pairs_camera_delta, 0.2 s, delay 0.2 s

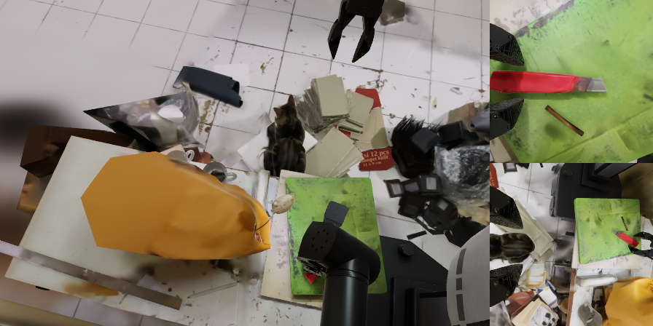R 261 -278 918, -15 76 63, -99 -15 -5, 49. L 197 282 970, 16 38 91, 88 36 -30, 45. Camera 1050, 0 -38 -92

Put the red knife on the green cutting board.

R: position x=+0 y=+0 z=+0 rotation rx=+0.0 ry=+0.0 rz=+0.0 grip=+1 | L: position x=-5 y=-12 z=-32 rotation rx=-0.1 ry=+0.0 rz=-0.1 grip=+1
